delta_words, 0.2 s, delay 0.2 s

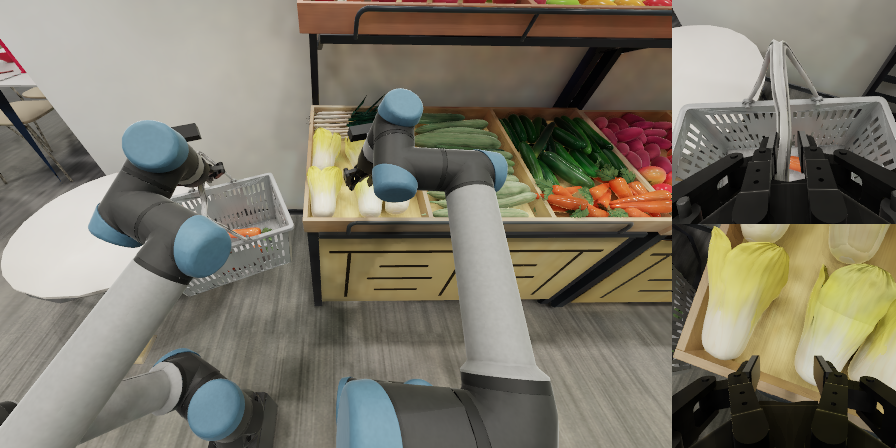R 79 443 582, -15 90 41, 94 0 35, 49. L -336 399 533, -24 71 66, 92 -4 38, 17. Camera 827, 1 72 69, 100 -2 0

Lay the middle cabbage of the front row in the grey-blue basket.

R right 42 down 8 near 5 cw 19 open 1 L right 0 close 17
